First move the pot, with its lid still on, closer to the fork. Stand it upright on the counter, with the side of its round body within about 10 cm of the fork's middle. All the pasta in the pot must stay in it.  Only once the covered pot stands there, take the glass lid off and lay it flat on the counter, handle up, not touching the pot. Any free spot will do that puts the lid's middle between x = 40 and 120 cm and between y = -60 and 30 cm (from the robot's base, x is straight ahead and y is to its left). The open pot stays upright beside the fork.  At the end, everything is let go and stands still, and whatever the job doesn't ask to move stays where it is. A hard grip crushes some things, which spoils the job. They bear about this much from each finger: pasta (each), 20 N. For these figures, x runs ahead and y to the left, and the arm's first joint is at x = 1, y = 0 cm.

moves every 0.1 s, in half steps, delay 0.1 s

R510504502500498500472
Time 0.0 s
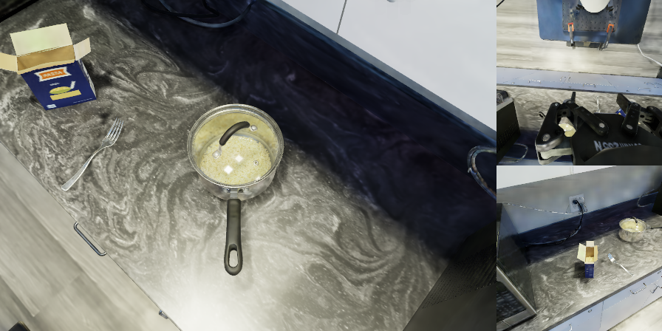C562 R398592285499600498423501564087e319511197

R519508505502496500472
R547520511502490499476
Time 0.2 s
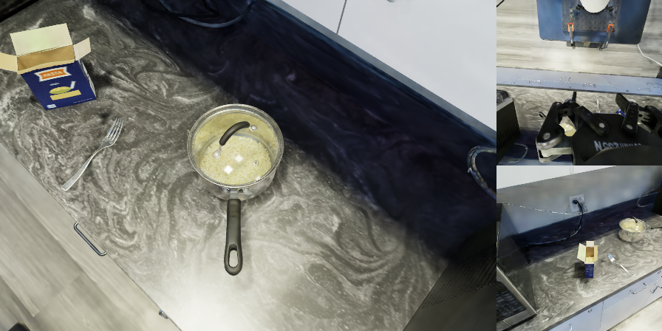C562 R398593285499600497423501564074e320510197

R572528517504484499486
R609544524507474498500
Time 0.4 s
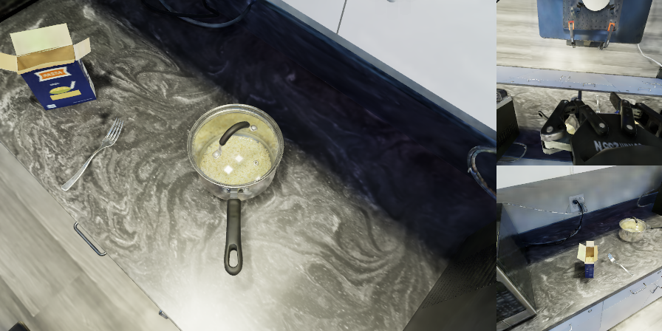C562 R400594285499600499422500563062e321510198

R637554529507468498500
R660560537507464496500
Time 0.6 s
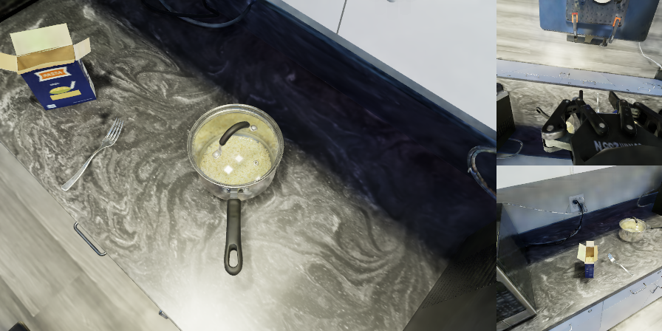C562 R406597287499600501419499558059e325509201

R672564540505462495500
R676566545505462495500
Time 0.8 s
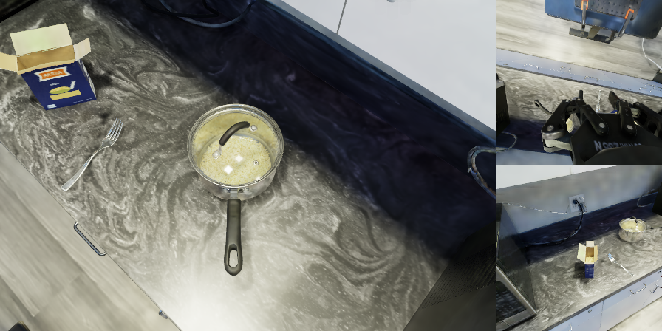C562 R420602289500600505413498549059e333507208

R678568547505460495500
R676568553507460498500
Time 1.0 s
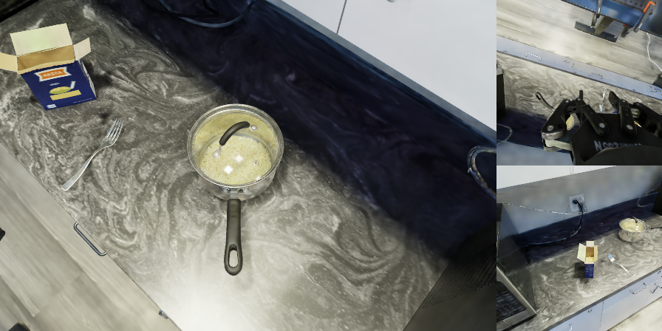C562 R432608291502600506408499540059e341506215

R676566557509460498500
R677566557509460498500
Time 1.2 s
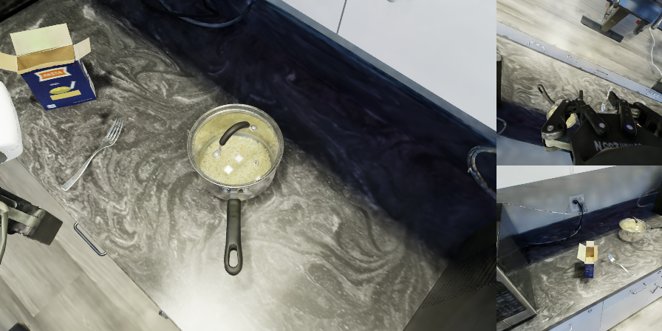C562 R443613294501600509405498531059e350507223

R682566556509460496500
R682568555509460496500
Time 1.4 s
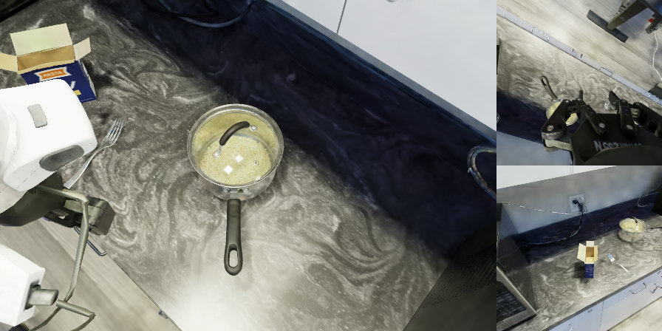C562 R454617297501599511402498522059e358510231

R682570555509462496500
R674572555509468496500
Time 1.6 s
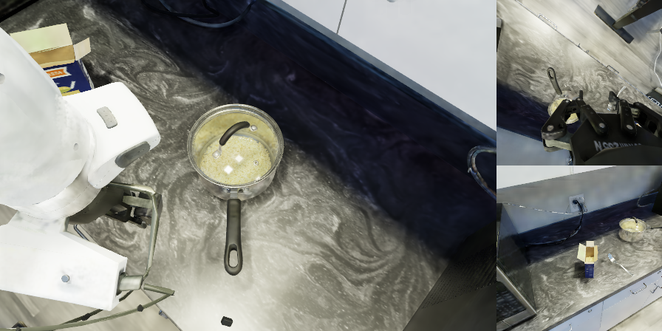C562 R466622300500599513401499513059e367515239

R663576556507474498500
R639572556506482499500
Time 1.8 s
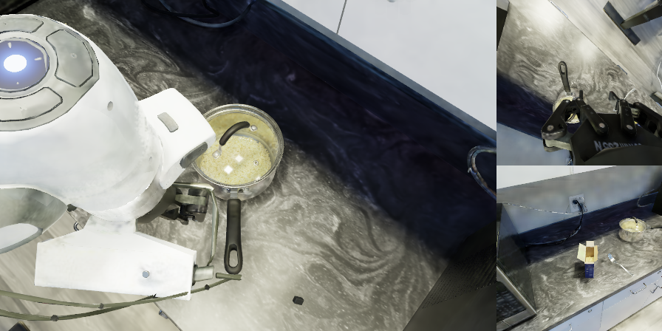C562 R478628303501599515400500506059e376521245

R618566555506486501500
R588548546504490501500
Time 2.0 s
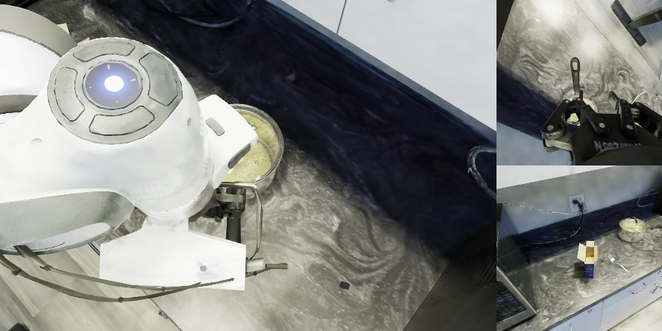C562 R486634305501599515400501503059e383527249

R565532536503494503500
R540512528503496503500
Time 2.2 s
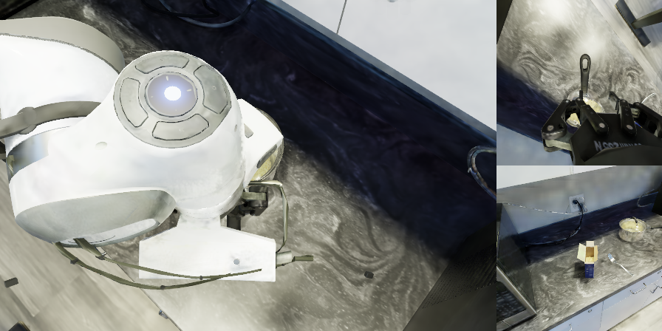C562 R491638308501599514400501502059e387532252

R524498520505496503500
R515490516505496503500
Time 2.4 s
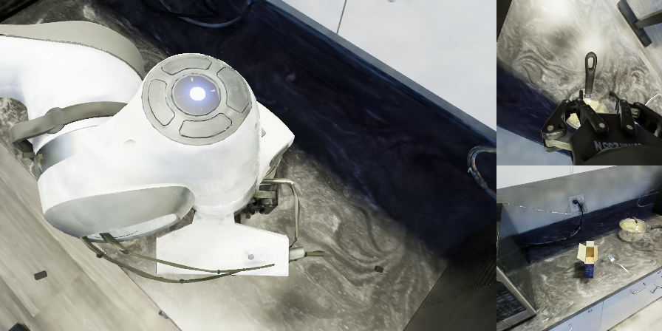C562 R493640309501599514400501502059e389535253

R509488513505498503500
R506490510505498503500
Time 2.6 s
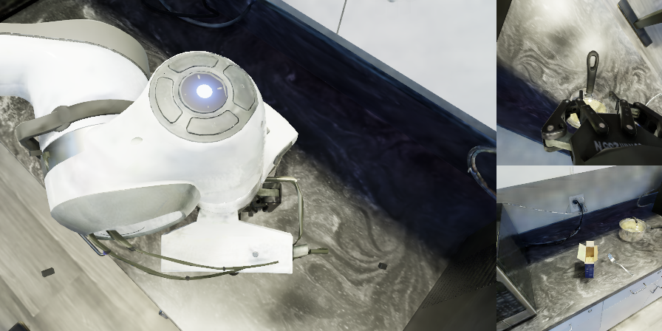C562 R494639309501599514400501501059e389535253

R506492510505498503500
R504494507
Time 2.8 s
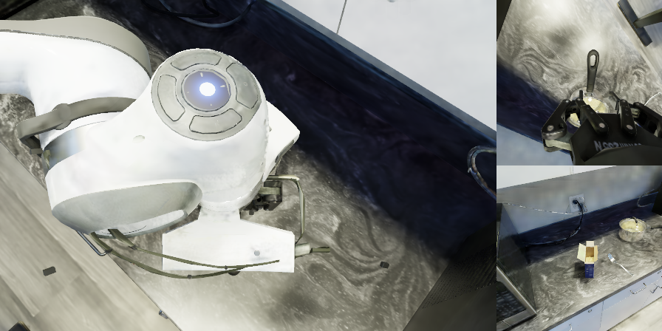C562 R494638310500599516400500501059e390536253

R503498503
hold
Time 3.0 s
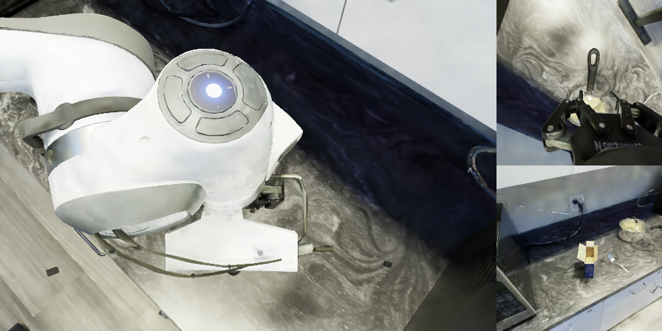C562 R494638310500599517400499501059e390536253

hold
hold
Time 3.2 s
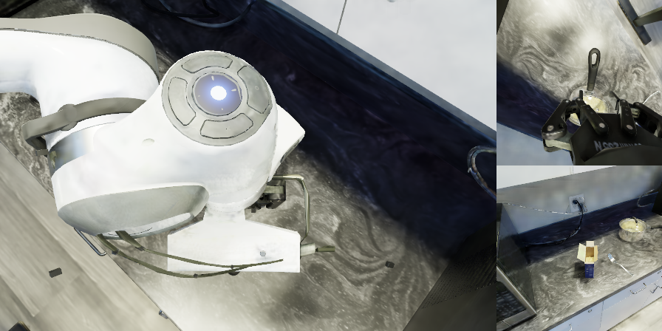C562 R494638310499599517400499501059e391536252

hold
hold
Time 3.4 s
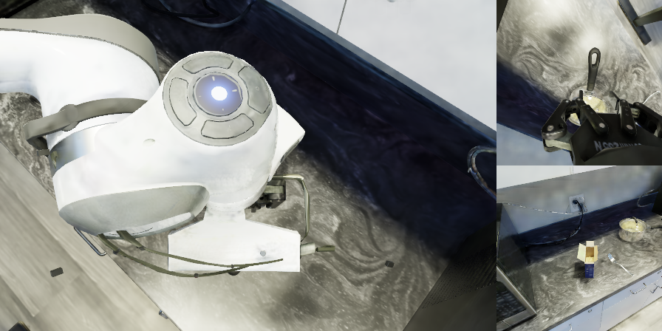C562 R494638310499599517400499500059e391536253

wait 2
R500508502
R501516504
R502542511
R504566519500498498500
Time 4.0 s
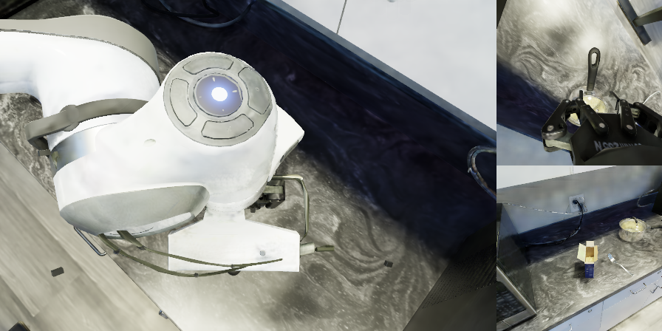C562 R494640310498599517400498500059e391537253

R506584524
R512594526
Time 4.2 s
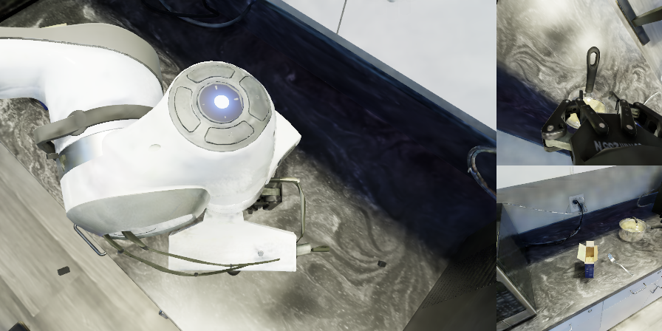C562 R493645312498599517400498500059e392539254

R515592524
R518586521
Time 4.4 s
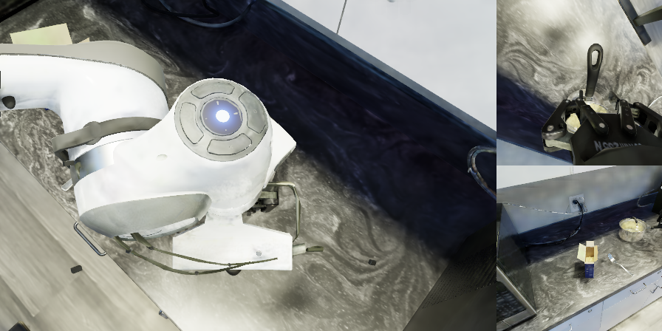C562 R493653313497599516400497499059e394542256

R517566516
R518548512
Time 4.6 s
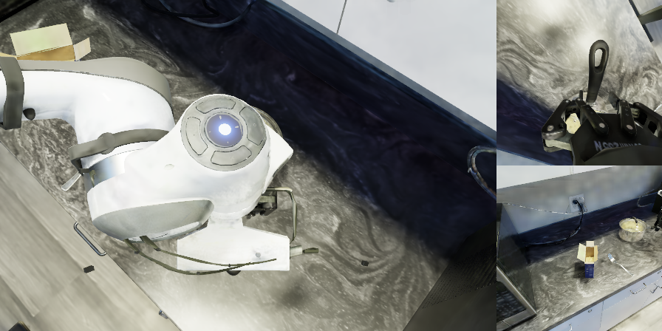C562 R493659314497599516400497499059e395545257

R516526510
R515510508
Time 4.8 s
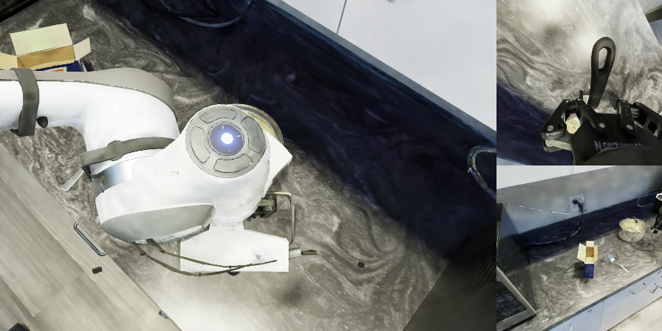C562 R493662315497599516400497499059e396547258

R513500507
R513498505
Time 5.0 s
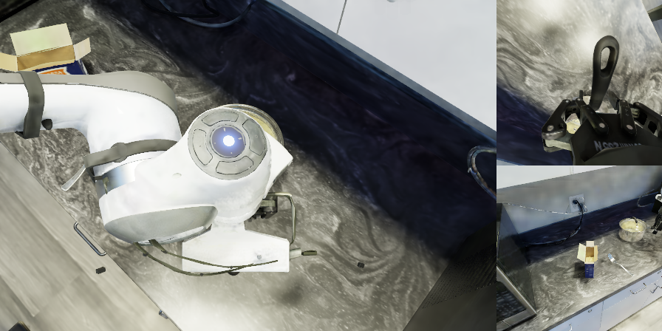C562 R493662315498599516400498499059e397548258

R511500505501500496460
R509502504501500496460
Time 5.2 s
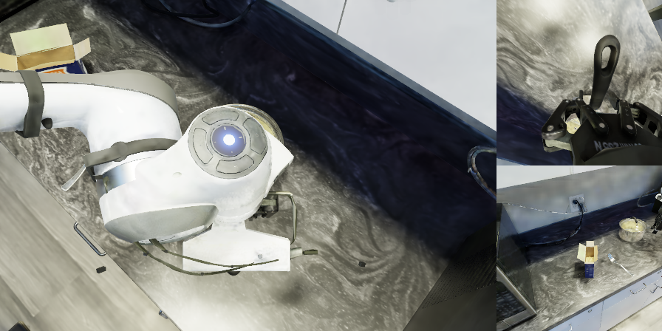C562 R494662315498599516400498499056e397548258

R507504504501500496460
R506504501501500496460
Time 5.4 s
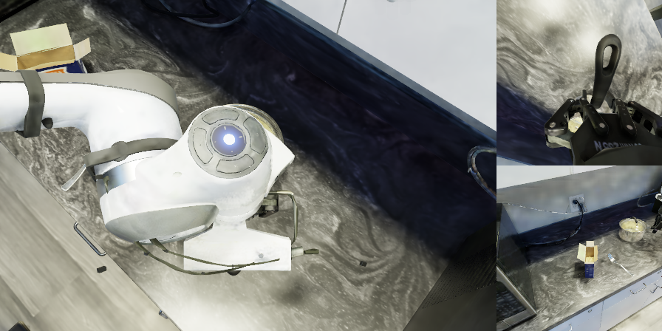C562 R494662316499599517400499499036e397548258

R502502500500500498463
R500500498500500500473
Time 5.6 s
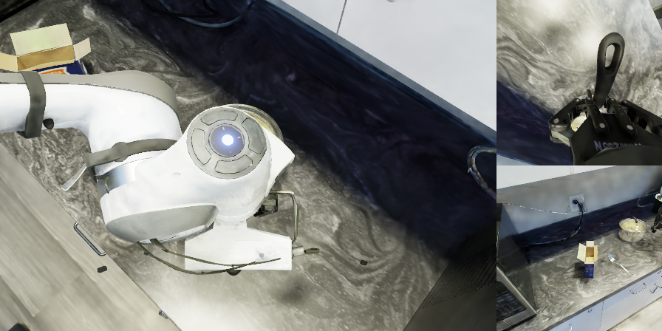C562 R495662316499599517400500499024e397548258

R500500498500500500476
R500500498500500500476
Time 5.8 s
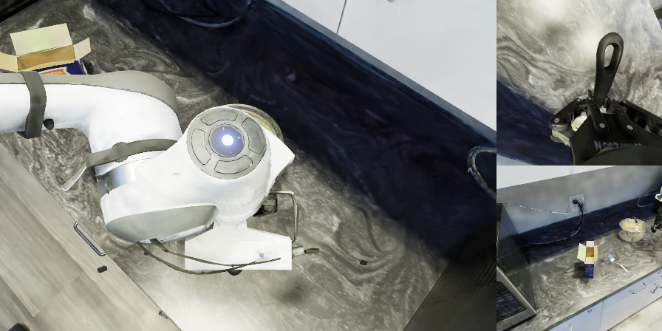C562 R495662316499599517400500499024e397548258

R496496499500500500476
R492490498
R484480498
R474470498
R453466497
R435464495
R411466493
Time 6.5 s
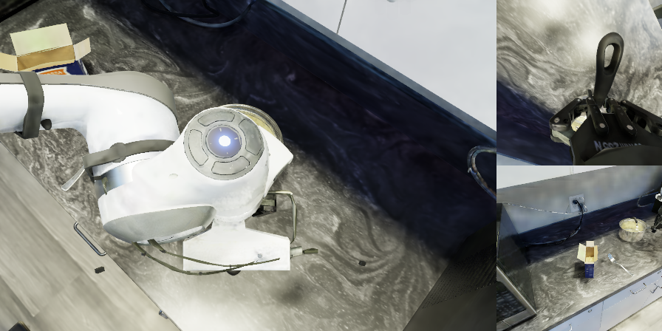C562 R493662316500598517400500500024e396547257

R393466492
R381466492
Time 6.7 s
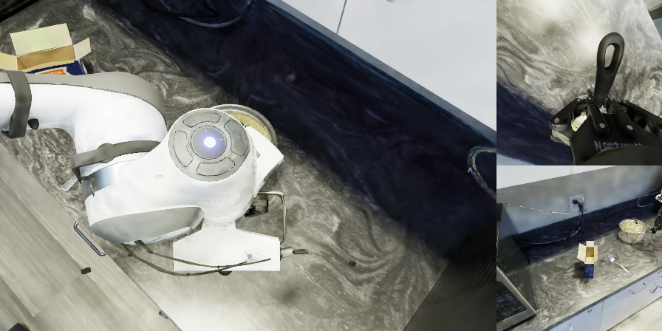C562 R489662316500598517400500499024e394543257

R373466490
R371466487
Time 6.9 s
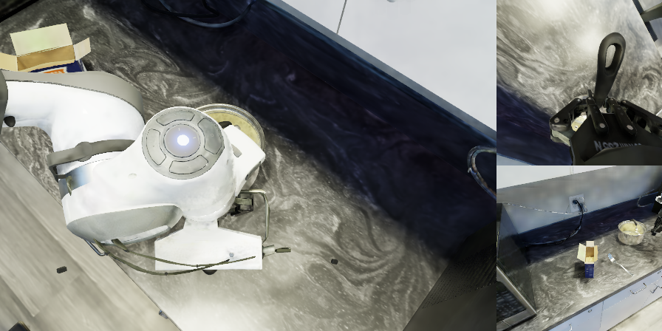C562 R482662316500599517400500498024e390539257

R378466485
R401466484
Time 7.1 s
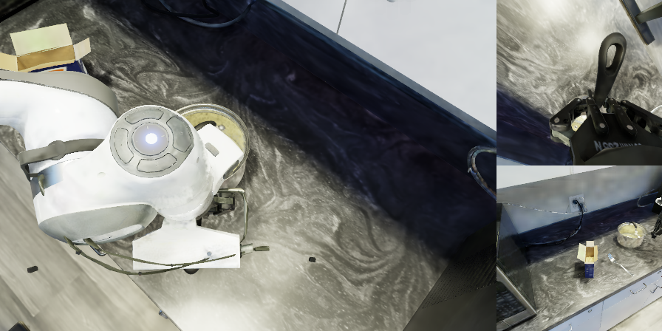C562 R477662316500599517400500498024e388536256

R413466485
R425468486
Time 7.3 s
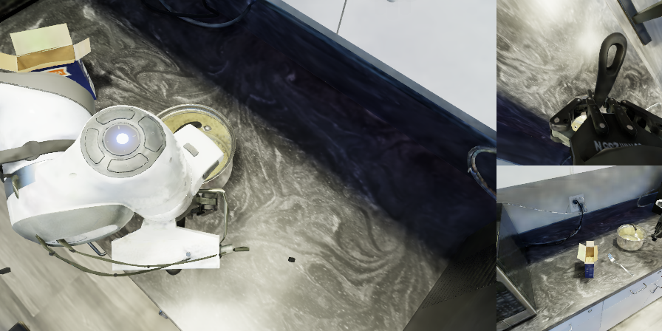C562 R471662315500599517400500498024e385533256

R433468488
R438474491
